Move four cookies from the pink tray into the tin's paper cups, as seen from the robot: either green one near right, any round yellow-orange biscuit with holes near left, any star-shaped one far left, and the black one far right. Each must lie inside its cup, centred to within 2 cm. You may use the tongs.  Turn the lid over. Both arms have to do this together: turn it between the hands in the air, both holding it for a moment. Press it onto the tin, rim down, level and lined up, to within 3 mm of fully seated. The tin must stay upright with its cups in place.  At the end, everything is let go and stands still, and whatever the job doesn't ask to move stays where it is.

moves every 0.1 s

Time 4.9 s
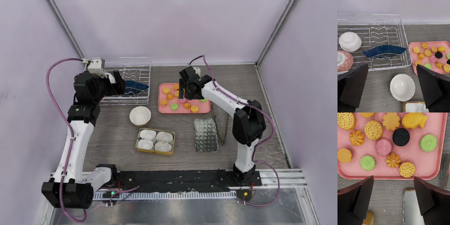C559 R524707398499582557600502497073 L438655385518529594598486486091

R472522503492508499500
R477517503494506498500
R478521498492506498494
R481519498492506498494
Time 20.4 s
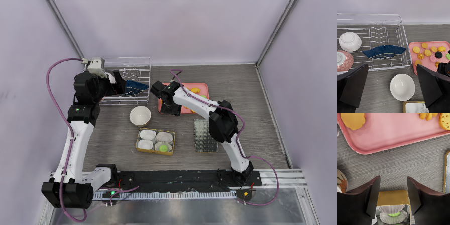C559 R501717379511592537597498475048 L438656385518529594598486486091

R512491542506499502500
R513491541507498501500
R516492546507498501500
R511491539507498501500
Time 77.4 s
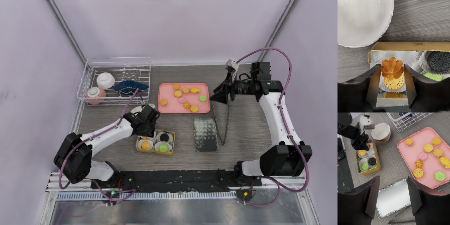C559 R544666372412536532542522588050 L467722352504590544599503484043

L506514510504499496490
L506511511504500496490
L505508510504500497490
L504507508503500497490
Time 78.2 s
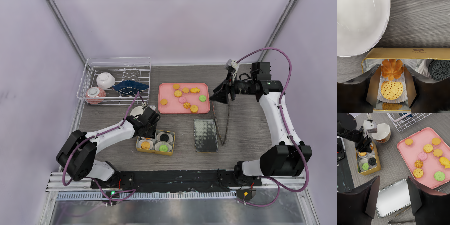C559 R544666372412536532542522588050 L468727353506589546599502484043

L502500504
L502500504
L501501504501500498514
L501501502501500499505
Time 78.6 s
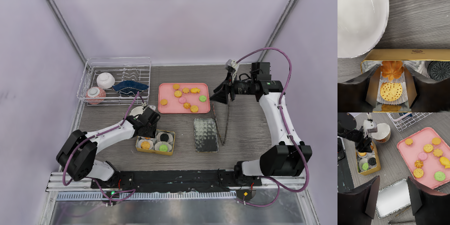C559 R544666372412536532542522588050 L469727354506588547599501484048

hold
hold
hold
hold
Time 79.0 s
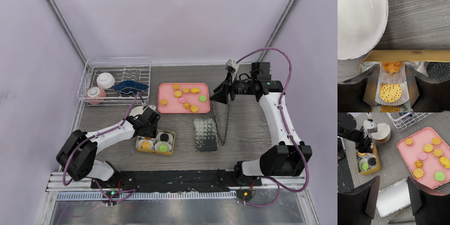C559 R544666372412536532542522588050 L469727354507588547599501484048

hold
L500483500
L500466500
L509453501499505500500
L520442505500510499500
L534453504500517499500
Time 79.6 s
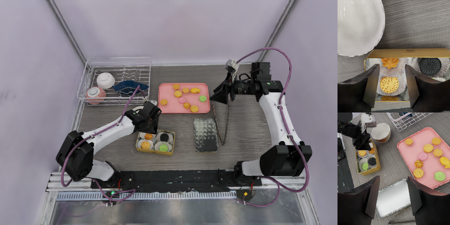C559 R544666372412536532542522588050 L472717356509588547598500481048

L540471499498523501500
L531489494496520502500
L533499492495521503495
L536496495496522502495
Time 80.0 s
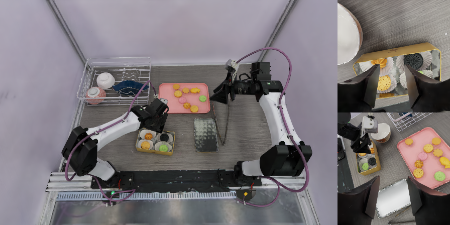C559 R544666372412536532542522588050 L481715355515589542593501464046

L534491498499518500500
L542490498500521499500
L542492497500522499500
L538491499500519499500
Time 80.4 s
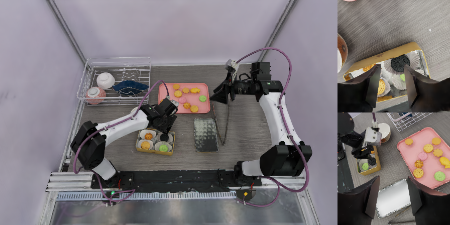C559 R544666372412536532542522588050 L491715354521591537585502447044

L543493497500521498500
L545493495500522498500
L540492496501519497500
L545493493501521497494
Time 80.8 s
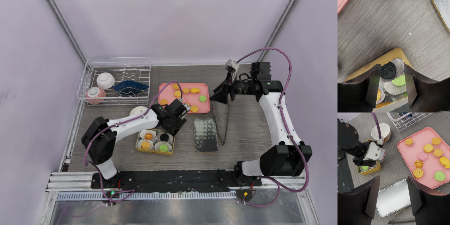C559 R544666372412536532542522588050 L501717353526591531574502433043

L546494491501522497494
L543493494501519496500
L547495491501521496500
L547496489501522496500
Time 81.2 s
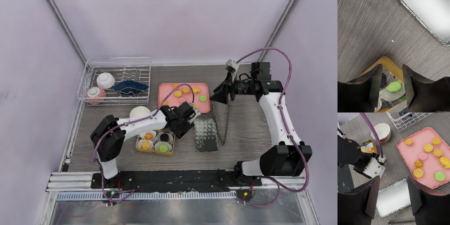C559 R544666372412536532542522588050 L511719350531592525561501421039

L543494491502520495500
L547495487501522495500
L547496484501522495500
L544495487501520495500
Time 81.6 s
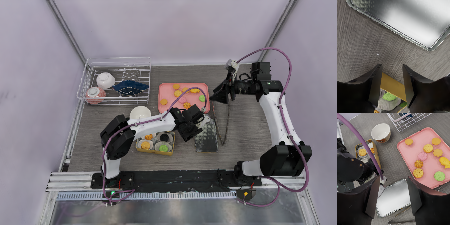C559 R544666372412536532542522588050 L522721346536592519545501411039

L546498482501521495495
L546499480501522495495
L543497483501520494500
L543497481501520494500
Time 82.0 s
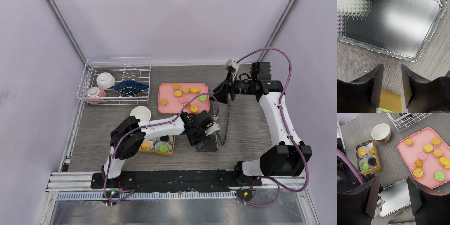C559 R544666372412536532542522588050 L532725341539591512529500404034

L539497481501519494500
L538496482501517494500
L535495483501516494500
L527493487500512494500
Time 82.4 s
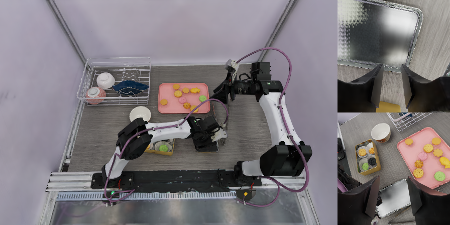C559 R544666372412536532542522588050 L539728336541591506515500401034

L524491489500510494500
L523490491500509494500
L524491490500509494500
L524491489500509494500
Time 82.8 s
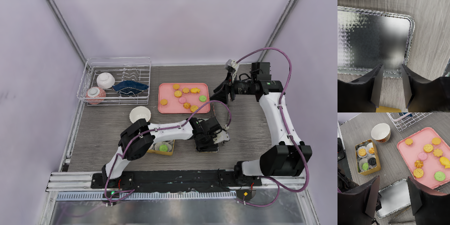C559 R544666372412536532542522588050 L541729334542591504509500400034

L522492488500508495500
L521491489500508495500
L522491489500508495500
L519490491500507495500
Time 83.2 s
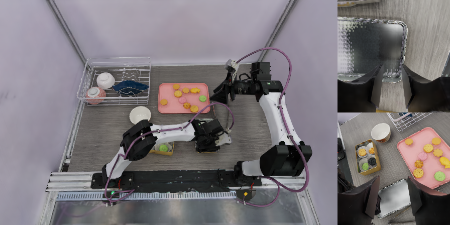C559 R544666372412536532542522588050 L544730333543590502504500400034

L517490492499505495500
L514490493499504495500
L513490493499504496500
L513490494499503496500
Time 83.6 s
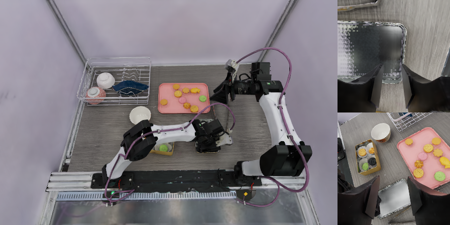C559 R544666372412536532542522588050 L545730332544590502503500400034

L513490494499503496500
L511491494499503496500
L507493495500502498500
L503497498
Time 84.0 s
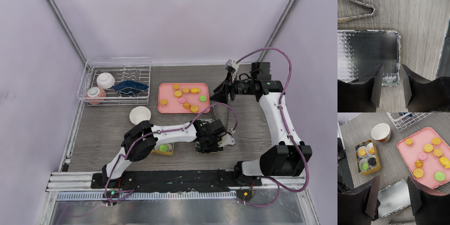C559 R544666372412536532542522588050 L547728330546589500500500400034

L501498500
hold
L498501501
L498501501
L498501501
L498501501
L498501501
L498501501
L498501501
L498501501
L498501501
L498501501
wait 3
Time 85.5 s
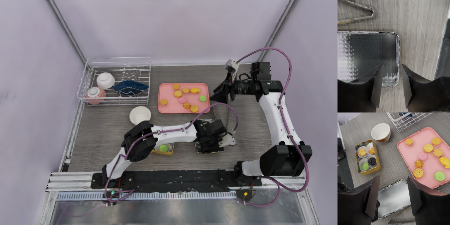C559 R544666372412536532542522588050 L548727330547588500500500400034

L499505494500501500500
L500510487
L500511488
L500512489
L500512493
L501515497
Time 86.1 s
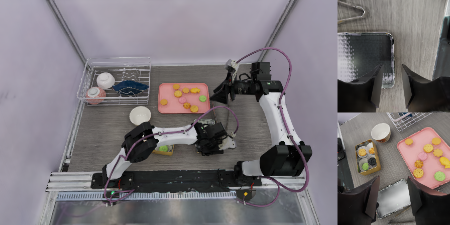C559 R544666372412536532542522588050 L548729328546589499498500400034

L500519497
L500521497
L500518498
L500514497
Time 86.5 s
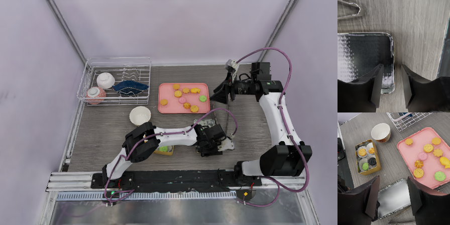C559 R544666372412536532542522588050 L548732328546589499498500400034

L501510497
L499510497
L499509497
L498510497
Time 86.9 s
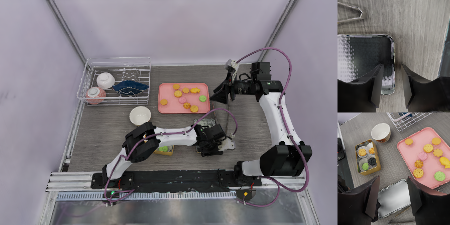C559 R544666372412536532542522588050 L549732328548588500498501400034

L497509496
L495509496
L493509495498500503466
L492509495498500504466
